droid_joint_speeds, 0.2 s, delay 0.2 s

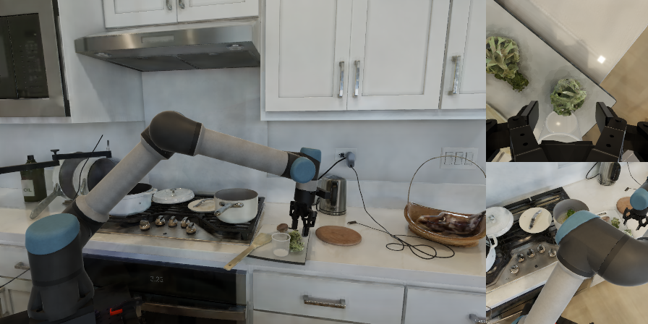R joints -202 -44 61 -100 -91 -10, 743 -155 94, -13 3 -99, -20 -98 0, 60. Camera 52 -829 512, 54 82 -17, 84 -55 -1

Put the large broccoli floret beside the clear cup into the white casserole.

[0.00, -0.01, 0.01, -0.01, 0.00, 0.00, 0.29]
